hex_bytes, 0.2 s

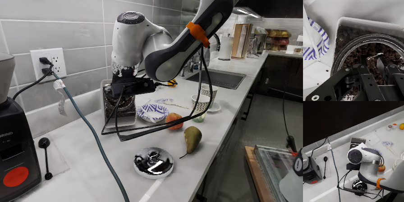R -115 290 652, -19 88 43, -91 2 -42, 24. Camera 413, 1 40 92, 100 -3 0

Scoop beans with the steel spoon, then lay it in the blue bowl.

7DB8028277E67B87CEFF0
